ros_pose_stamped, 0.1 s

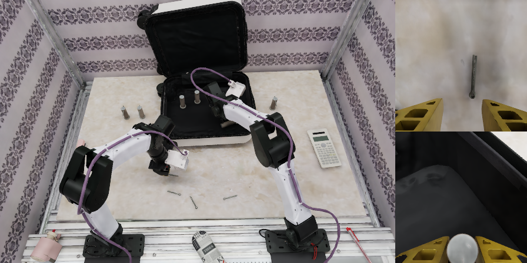R 537 -149 69, 64 -44 -63, -56 -83 2, 20. L 265 128 50, -1 -17 -99, -97 24 -4, 31. Camera -174 -15 977, 54 3 -84, -2 -100 -4
right_pose: {position: {x: 0.5371, y: -0.1486, z: 0.0687}, orientation: {x: 0.864, y: -0.260, z: 0.410, w: 0.132}}
right_gripper: {position: 0.0197}
left_pose: {position: {x: 0.2648, y: 0.1281, z: 0.0500}, orientation: {x: 0.611, y: -0.787, z: 0.066, w: 0.056}}
left_gripper: {position: 0.0310}

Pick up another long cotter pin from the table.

right_gripper: {position: 0.0000}
left_pose: {position: {x: 0.2544, y: 0.1283, z: 0.0529}, orientation: {x: 0.609, y: -0.787, z: 0.059, w: 0.072}}
left_gripper: {position: 0.0309}
